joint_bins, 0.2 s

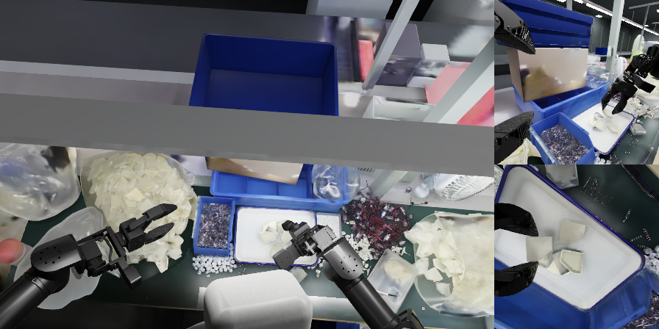R joints -9 -36 33 -115 58 1 74, 403 -125 55, 30 23 -92, 71 59 38, 43. L joints 85 74 59 -124 -27 -25 7, 375 225 279, 58 -74 -32, -25 22 -94, 92. Camera 72 14 1265, 44 2 -90, 7 -100 1

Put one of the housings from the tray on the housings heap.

128 128 128 128 128 128 128 86 128 128 128 128 128 128 128 255
